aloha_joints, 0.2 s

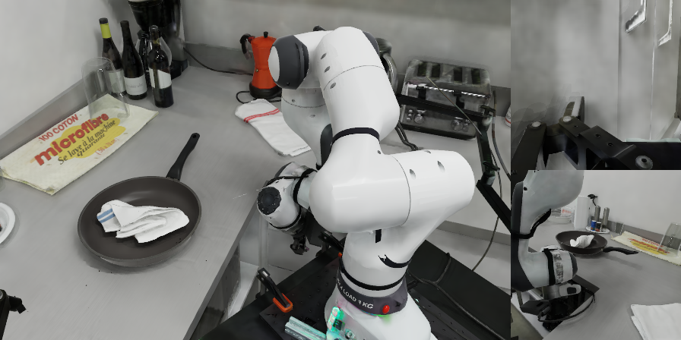R joints -27 62 0 -117 -122 144 68, 369 -258 60, 6 -58 -81, -44 72 -54, 88. Camera -261 488 1088, 60 -50 -62, -64 -77 0
[-0.465, 1.082, 0.008, -2.047, -2.123, 2.516, 1.190, 0.99]

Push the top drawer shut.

[-0.471, 1.097, -0.002, -2.031, -2.165, 2.513, 1.220, 1.00]
